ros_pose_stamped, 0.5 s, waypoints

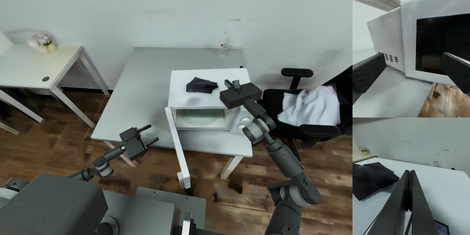R 741 -285 1050, 86 46 -22, 47 -88 0, 0. L 491 76 893, 65 -76 0, -76 -65 0, 86. Base. Camera 129 -188 1642, 53 17 -83, 18 -98 -9
right_pose: {position: {x: 0.7409, y: -0.2849, z: 1.0501}, orientation: {x: -0.758, y: -0.191, z: -0.604, w: 0.152}}
right_gripper: {position: 0.0000}
left_pose: {position: {x: 0.4908, y: 0.0757, z: 0.8927}, orientation: {x: 0.639, y: -0.299, z: 0.644, w: 0.297}}
left_gripper: {position: 0.0860}
base: {forward: 0.0000, left: 0.0000, turn_left: 0.000}

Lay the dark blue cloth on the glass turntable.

right_pose: {position: {x: 0.7405, y: -0.2377, z: 1.0362}, orientation: {x: -0.755, y: -0.202, z: -0.601, w: 0.169}}
left_pose: {position: {x: 0.4908, y: 0.0756, z: 0.8927}, orientation: {x: 0.639, y: -0.298, z: 0.644, w: 0.297}}
base: {forward: 0.0000, left: 0.0000, turn_left: 0.001}
